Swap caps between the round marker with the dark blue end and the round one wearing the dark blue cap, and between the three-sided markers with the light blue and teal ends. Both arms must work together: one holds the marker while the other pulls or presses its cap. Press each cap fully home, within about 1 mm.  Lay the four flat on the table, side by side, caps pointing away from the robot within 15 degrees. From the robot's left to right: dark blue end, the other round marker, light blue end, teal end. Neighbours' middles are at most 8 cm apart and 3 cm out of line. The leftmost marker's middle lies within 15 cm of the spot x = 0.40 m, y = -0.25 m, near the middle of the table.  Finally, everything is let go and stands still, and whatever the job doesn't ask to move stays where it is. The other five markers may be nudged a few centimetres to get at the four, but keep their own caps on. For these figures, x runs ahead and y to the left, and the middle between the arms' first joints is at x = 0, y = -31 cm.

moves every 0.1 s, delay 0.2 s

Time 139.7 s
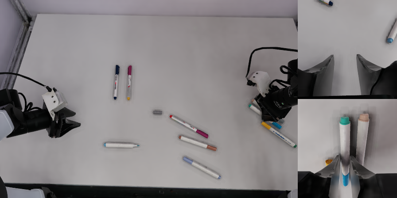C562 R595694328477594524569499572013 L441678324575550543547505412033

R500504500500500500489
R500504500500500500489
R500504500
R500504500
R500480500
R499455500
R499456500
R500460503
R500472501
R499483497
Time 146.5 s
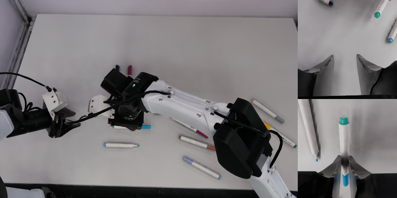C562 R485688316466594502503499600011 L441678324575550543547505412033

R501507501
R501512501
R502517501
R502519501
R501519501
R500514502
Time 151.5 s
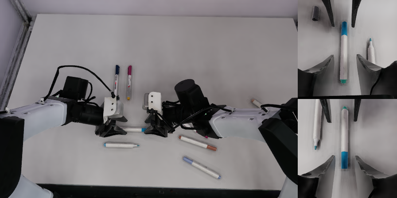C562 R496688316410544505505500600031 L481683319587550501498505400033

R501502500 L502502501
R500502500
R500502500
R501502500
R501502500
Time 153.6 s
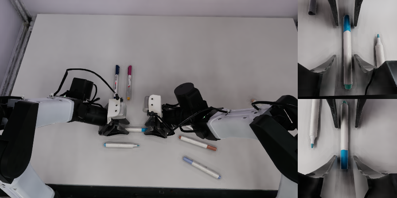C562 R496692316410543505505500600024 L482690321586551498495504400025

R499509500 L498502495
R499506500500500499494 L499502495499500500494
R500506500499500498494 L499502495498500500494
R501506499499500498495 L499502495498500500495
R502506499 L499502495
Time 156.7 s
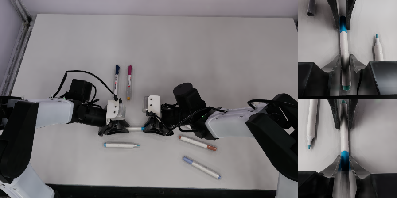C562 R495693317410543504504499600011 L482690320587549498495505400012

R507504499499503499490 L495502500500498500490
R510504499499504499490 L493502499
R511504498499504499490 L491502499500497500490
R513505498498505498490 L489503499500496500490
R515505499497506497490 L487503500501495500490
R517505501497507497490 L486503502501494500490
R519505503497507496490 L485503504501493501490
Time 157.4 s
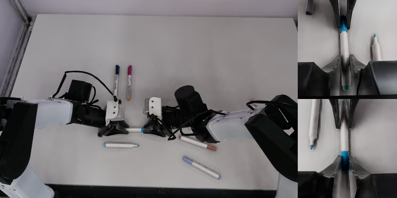C562 R495693316409540505505497600011 L481690319587549498495504400012

R518505505498507496490 L487504506502494501490
R516506505498506496490 L491504506503496501490
R515506505498506497490 L492504507504497501490
R515506505499506497490 L492504507504496501490
R515506505499506496490 L492504507504497501490
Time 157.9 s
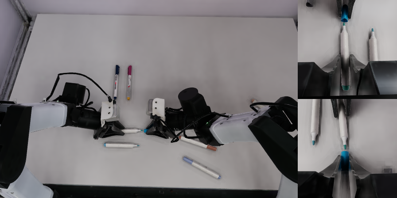C562 R497693315409541508508498600011 L478690318587549501501501400012

R515506505498505496490 L492504507504497501490
R514505504498502496490 L494503507504501500490
R513504504498498496490 L495502507505505500490
R513502504498496496490 L496500507505507501490
R512500503499494496490 L498498507505509500490
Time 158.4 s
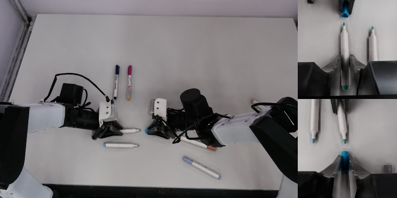C562 R498693315409540509509499600011 L476690318587549502502500400012

R510500503499496497490 L499498508506507499490
R509500503499498497490 L500498508507505498490
R508500503 L501499510508503497490
R508500503 L502499512508503497490
R508500503 L502499512508502497490
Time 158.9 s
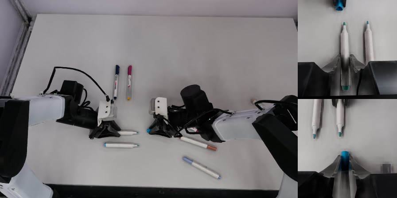C562 R499693315409542504504499600011 L475690317585552495496497400012

R508500503 L502499513508502497490
R508500503 L502499513508501497490
R508500503 L502499513508501497490
R508500503 L502499513508501498490
R508500503 L502499512508501499490
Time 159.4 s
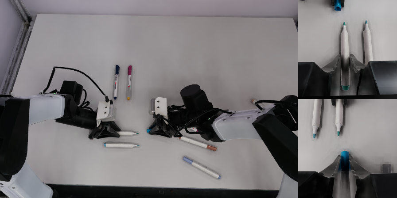C562 R499693315409542504503499600011 L475690316586550494495497400012

R508500503 L502499512507501499490
R508500503 L502499512507501499490
R508500503 L502499513507501499490
R508500503 L502499513508501499490
R508500503 L502499513508501499490
R508500503 L502499513508500499490
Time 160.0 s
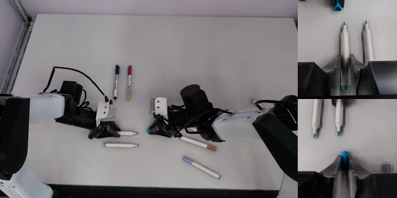C562 R499693315409542504503499600011 L475690316586550494495497400011

R508500503 L502499512508500499490
R504488502 L501500506507500499529
R500476500 L500500499507500500529
R500477500 L500501499507500500526
R498478503 L499501501507500501500
R495479507503500503490 L499486504506500501500
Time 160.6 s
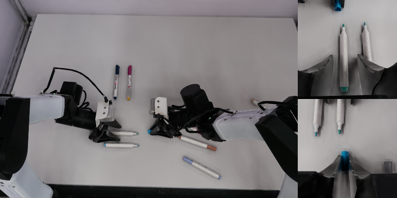C562 R501693314411545503505502600011 L475689316587548494495498400037

R493479508504499505490 L499471504505500501500
R493479508505499505490 L499459504505500501500
R493479508505499505490 L501460505505500499500
R493479508505499505490 L504466507505500496500
R492481501505499505490 L505477504504501495500
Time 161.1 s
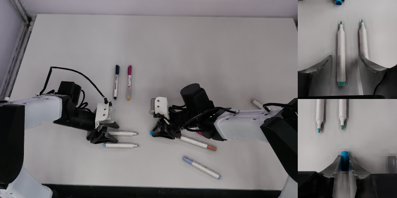C562 R502693313413549503506505600011 L473685316584553496495501400039

R491484494506499506490 L506482503503501495500
R491486485506499506490 L506482505504501494500
R492490477506499507490 L507481507505500494500
R491490479507499507490 L507485499506500494500
R491491484507500507490 L506490491505500494500
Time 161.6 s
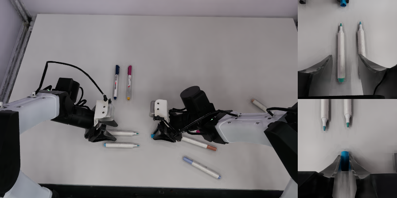C562 R503693309414550503507506600011 L473684315584554495495500400039

R492491489506500507490 L505497485503500494500
R493491495505500506490 L504503484499500495500
R494491499504500506490 L504505485498500496493
R494491501504500505490 L505503487499500496493
R494491501505499505490 L505503486500499496494
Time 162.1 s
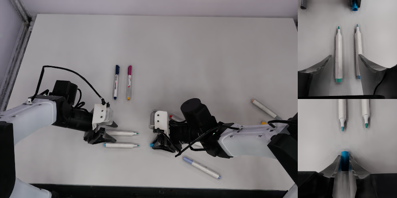C562 R502693303413549504507504600011 L473682313585553498494505400038

R494491501505499505490 L504502486499499496500
R494491501505499505490 L504502488499499496500
R494491501504499505490 L504502489499499496500
R494491502504499505490 L504503488499500496500
R494492503503499504490 L505501490499500496500
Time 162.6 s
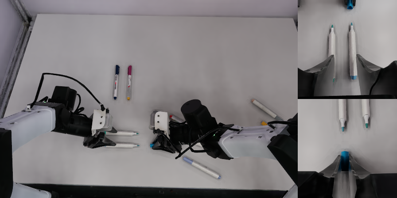C562 R502693302413548505507503600011 L473684310585553499495505400032

R495492504503499504490 L505499493499500496500
R496493503502499503490 L505499494499500496500
R497495502 L505499494498500496500
R498496501 L505499493498500496500
R499497501 L505499493498500496500
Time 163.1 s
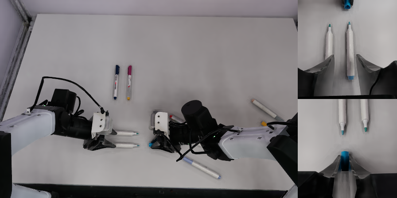C562 R501692303411546506507500600011 L473684308585553499496506400032

R499497500 L504499494498500497500
R499498500 L503498497
R499498500 L502499499
hold
hold
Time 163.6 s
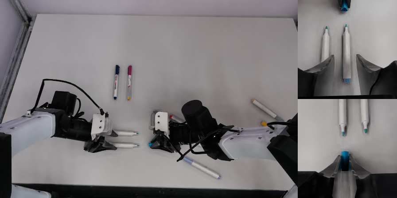C562 R501692303411545505506500600011 L474684307586550499496504400032

hold
hold
hold
hold
hold
hold
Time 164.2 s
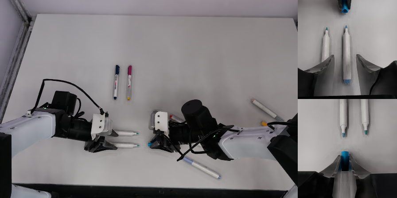C562 R500691303411545505506500600011 L474684307587550499496504400032

hold
R500503498 L501506498
R500505497 L502512497
R500505497 L502512498
R499507499 L501512501
R497509499 L500513503
R496510499 L500513502
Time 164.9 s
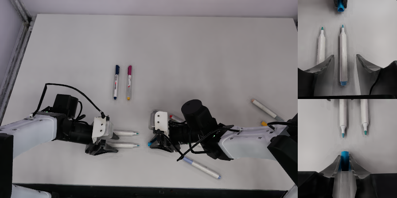C562 R500691303411544505506500600011 L474686305587550498495505400032

R494510499 L499513501
R492511499 L499510501
R494512500 L499508501
R493511501 L499507500499500501492
R493512502 L499506501499500501492
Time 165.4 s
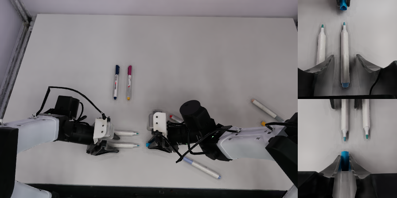C562 R498691302410543504504499600011 L475689306587550499496505400032

R495512503 L499505500498500501488
R497512503499502498490 L499505500498500501493
R500513503499503498490 L499504500499500501495
R500513503499503498490 L499504501
R501513503499503498490 L499502502
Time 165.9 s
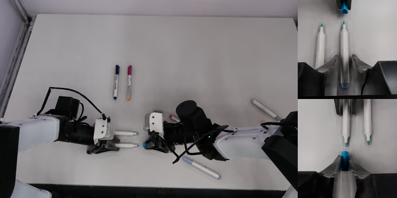C562 R496690302410543503503499600011 L475689306587550498496505400019

R501513502499503498490 L499502502
R501511502499502498490 L499501502500500501481
R501506501 L499501502500500501481
R500503500 L499501501500500501489
L499501501500500501489
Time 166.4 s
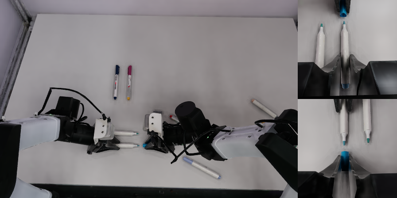C562 R496693303410544505505500600011 L475690306587549498495505400012

L499501501500500501489
L499501501
L499501501
L499501501
L499501501
